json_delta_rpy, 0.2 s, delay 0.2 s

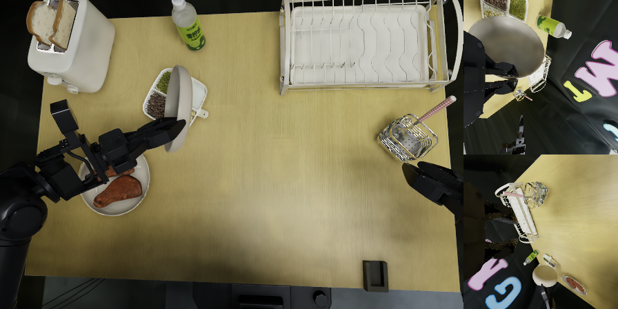R 348 -289 270, 62 44 -64, -10 86 49, 41. L 442 171 244, 48 -82 -30, -55 -55 63, 5. Camera 300 1 854, 12 9 -99, 1 -100 -9

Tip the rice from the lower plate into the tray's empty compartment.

{"right": {"grip": 0.45}, "left": {"position": {"x": -37.4, "y": -16.9, "z": -24.1}, "rotation": {"roll": 10.9, "pitch": -1.2, "yaw": -3.8}, "grip": 0.00}}
